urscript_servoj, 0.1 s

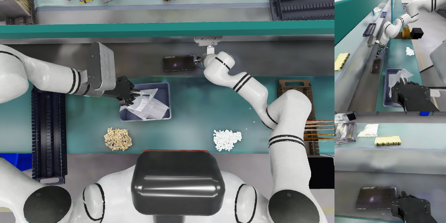R joints 55 101 -126 -62 -143 -61 227, 507 -146 40, 48 2 -88, 6 -100 1, 0. L joints -44 -53 103 108 67 77 -150, 283 109 278, 6 -53 -84, -99 -10 -1, 8. Camera 155 -5 822, 12 2 -99, 0 -100 -2
servoj([0.9619, 1.7566, -2.1980, -1.0901, -2.4904, -1.0652, 3.9551]) # right
rq_move(255) # right
servoj([-0.7670, -0.9200, 1.7972, 1.8913, 1.1728, 1.3428, -2.6212]) # left
rq_move(222) # left

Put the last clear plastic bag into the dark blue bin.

servoj([-0.7086, -0.9768, 1.8522, 1.9193, 1.2554, 1.2849, -2.5954]) # left
rq_move(255) # left
